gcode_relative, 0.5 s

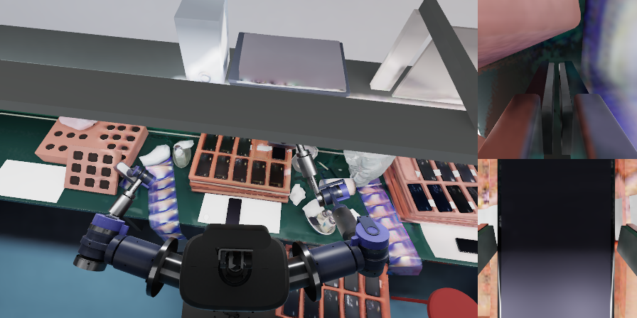R 688 -251 147, 38 -6 -92, -14 -99 1, 77. L 538 675 23, 32 58 -75, -35 -66 -66, 3. Camera -172 8 1371, 53 -1 -85, 2 -100 3

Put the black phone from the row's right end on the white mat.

T1 G91 G1 X-118.8 Y50.3 Z18.5 A-0.3 B0.3 C0.8 S58.0
T2 G91 G1 X2.1 Y0.2 Z-1.3
